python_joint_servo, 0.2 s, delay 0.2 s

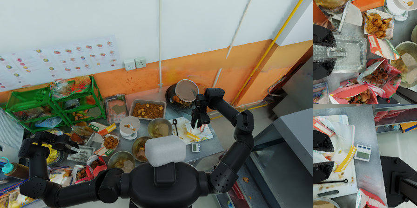R joints -97 -47 103 -75 -15 -69 95, 408 -256 192, -23 0 -97, -10 99 2, 19. L joints 40 76 42 -69 17 -36 -98, 272 572 164, -3 -43 -90, -99 12 -3, 21. Camera -114 29 1268, 56 -1 -83, -2 -100 -1
right.servo_j([-1.700, -0.813, 1.797, -1.302, -0.260, -1.202, 1.665])
right.gripper.move(0.019)
left.servo_j([0.698, 1.323, 0.729, -1.210, 0.296, -0.622, -1.709])
left.gripper.move(0.021)

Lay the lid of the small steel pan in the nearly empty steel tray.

right.servo_j([-1.737, -0.806, 1.841, -1.297, -0.255, -1.207, 1.646])
right.gripper.move(0.020)
left.servo_j([0.749, 1.356, 0.723, -1.186, 0.307, -0.643, -1.685])
left.gripper.move(0.020)
